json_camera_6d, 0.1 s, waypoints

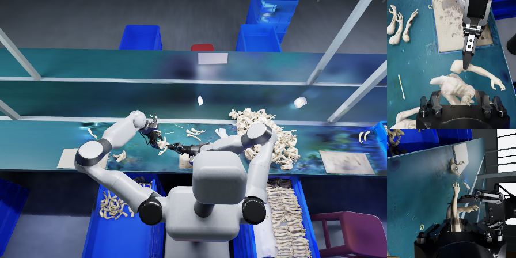R -170 115 1360, -88 -9 47, -31 -64 -70, 16. L -216 105 1387, 33 54 78, -16 84 -51, 62. Camera 1332, 1 -52 -85
{"right": {"position": [-0.170, 0.115, 1.360], "rotation": [-0.368, 0.762, -0.533, -0.310, -0.641, -0.702], "gripper": 0.016}, "left": {"position": [-0.216, 0.105, 1.387], "rotation": [0.931, -0.048, -0.363, -0.157, 0.843, -0.515], "gripper": 0.062}}

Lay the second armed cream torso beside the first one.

{"right": {"position": [-0.186, 0.109, 1.373], "rotation": [-0.369, 0.760, -0.535, -0.311, -0.643, -0.700], "gripper": 0.000}, "left": {"position": [-0.216, 0.106, 1.388], "rotation": [0.929, -0.039, -0.368, -0.170, 0.838, -0.519], "gripper": 0.023}}
